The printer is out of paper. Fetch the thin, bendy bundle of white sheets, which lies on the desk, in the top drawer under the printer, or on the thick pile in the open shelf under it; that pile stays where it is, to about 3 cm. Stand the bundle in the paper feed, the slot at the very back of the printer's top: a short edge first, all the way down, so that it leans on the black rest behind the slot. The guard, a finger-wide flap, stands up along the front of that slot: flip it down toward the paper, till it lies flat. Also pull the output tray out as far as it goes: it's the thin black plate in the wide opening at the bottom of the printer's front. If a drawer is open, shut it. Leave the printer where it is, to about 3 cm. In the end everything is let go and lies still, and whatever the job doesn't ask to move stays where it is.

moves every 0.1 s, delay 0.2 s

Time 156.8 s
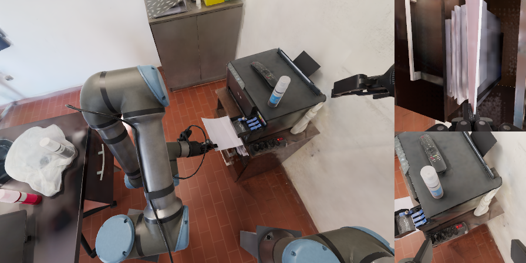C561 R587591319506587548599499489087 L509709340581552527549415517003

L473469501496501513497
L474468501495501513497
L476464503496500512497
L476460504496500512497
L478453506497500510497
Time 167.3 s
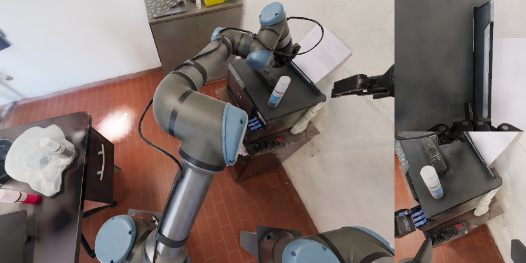C561 R587591319506587548599499489087 L598649413555582519577442527000

hold
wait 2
L508501502
L516501505
L522501507
L521500507
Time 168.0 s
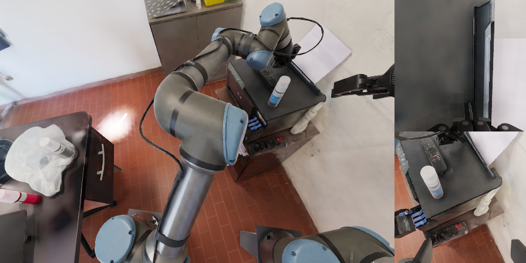C561 R587591319506587548599499489087 L599650413554582518577443527000

L519502506
L516503505
L512504503
L510504503
L506506501
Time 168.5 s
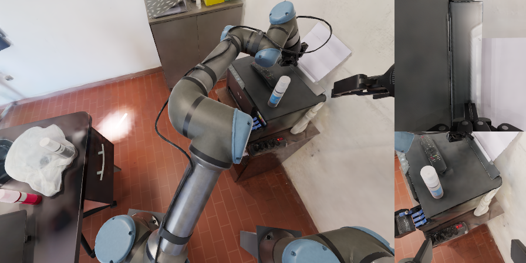C561 R587591319506587548599499489087 L607651416554582518577442527000

L504506501
L502506500
L502505500
L502503500
L501503499
